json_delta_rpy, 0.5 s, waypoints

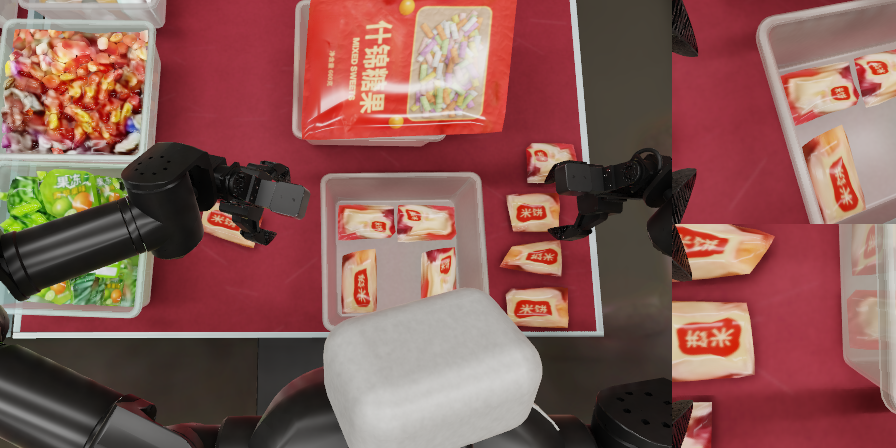R 368 -350 74, 0 31 -95, 100 0 0, 89. L 348 167 147, -1 -33 -94, -96 27 -8, 84. Camera 151 67 1124, 17 0 -99, 0 -100 0

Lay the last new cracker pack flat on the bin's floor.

{"right": {"position": {"x": 0.0, "y": -0.1, "z": -0.2}, "rotation": {"roll": 0.0, "pitch": 0.0, "yaw": -0.1}}, "left": {"position": {"x": 6.5, "y": 134.1, "z": -78.3}, "rotation": {"roll": 1.7, "pitch": 4.4, "yaw": -6.1}, "grip": 0.99}}
